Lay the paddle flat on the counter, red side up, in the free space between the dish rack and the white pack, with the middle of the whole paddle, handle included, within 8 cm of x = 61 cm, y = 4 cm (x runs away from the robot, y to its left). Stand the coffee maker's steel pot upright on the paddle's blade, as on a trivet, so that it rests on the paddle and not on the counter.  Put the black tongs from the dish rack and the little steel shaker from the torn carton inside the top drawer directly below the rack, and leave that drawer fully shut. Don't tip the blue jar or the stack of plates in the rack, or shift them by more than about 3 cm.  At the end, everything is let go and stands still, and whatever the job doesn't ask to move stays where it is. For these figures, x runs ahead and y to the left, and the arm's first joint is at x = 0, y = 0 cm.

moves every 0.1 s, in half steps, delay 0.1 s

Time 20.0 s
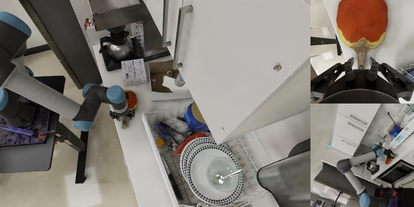C563 R456763360500600500600500509054

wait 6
R500488500
R499476498500502500500
R499466498
R499470498
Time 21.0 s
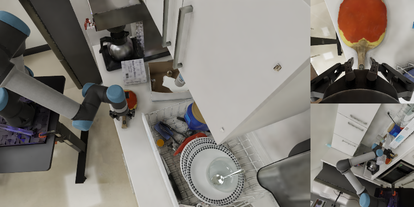C563 R455761360499600500600501508054

R497472497499508498500
R494472496499516498500
R489472494499524498495
R485474491500528500495
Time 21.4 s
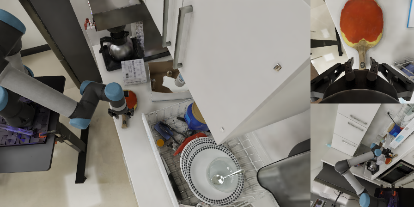C563 R455757360500600500600500502054

R480476489500534500492
R479478487500538500500
R478478488500538500493
R478478488500538500500
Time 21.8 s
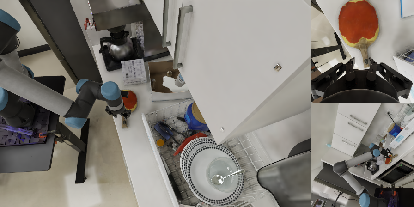C563 R451754359500600500598500481046

R476478488500538500493
R478478488500540500500
R478478488500540500493
R478478488500540500500
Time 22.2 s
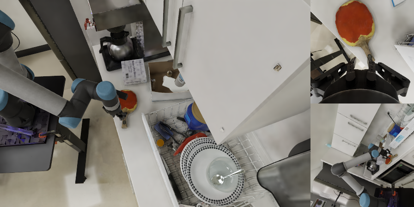C563 R447750357500600500591500458038

R476480488500540500493
R476480488500540500500
R484486492500526500500
R491490495500510500500
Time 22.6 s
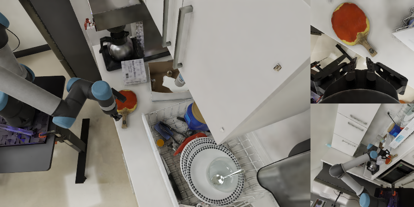C563 R443747356500600500578501437031

R498496496
R498496496
R498496496
R498496496
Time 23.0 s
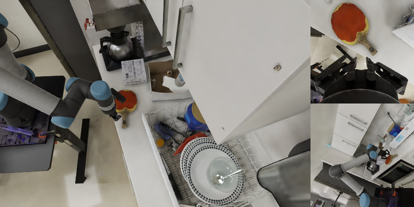C563 R443747356499600500577501436031

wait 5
R501500497
R501502497500496500500
R501502497500492500500
R503504497502490499500
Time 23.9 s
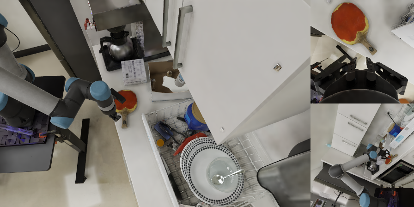C563 R443747355500600500578501438031

R504506494502488499500
R503508492504486498500
R502508490504482498500
R504508490504482498500
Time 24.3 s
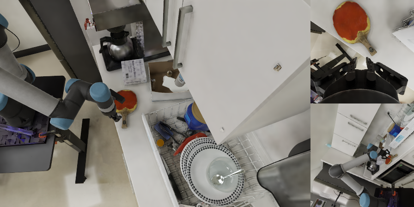C563 R443747354500600502582501443031

R504510490504480498500
R506510489504478498500
R505510487503474497500
R507510486503472497500
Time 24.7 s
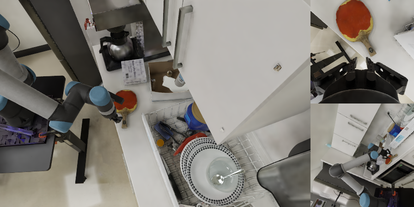C563 R444748352501600504589501455031

R507512484505470496500
R507512484506470498500
R506514482505468496500
R506512482504466494500
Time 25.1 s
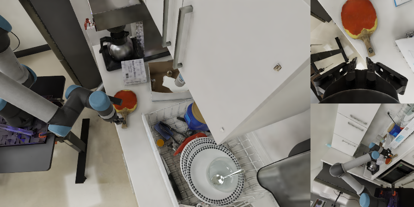C563 R445750349502600508596500473031

R507514480506464493500
R507514480506464493500
R507514480504462494500
R506514478503460492500
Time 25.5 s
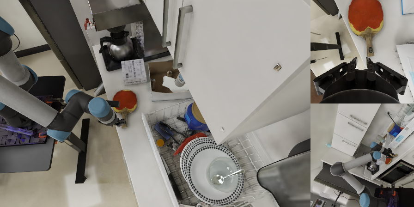C563 R446751346505599512600496495031

R506514478505458491500
R507514475504458490500
R507514475504458490500
R507514475504456488500
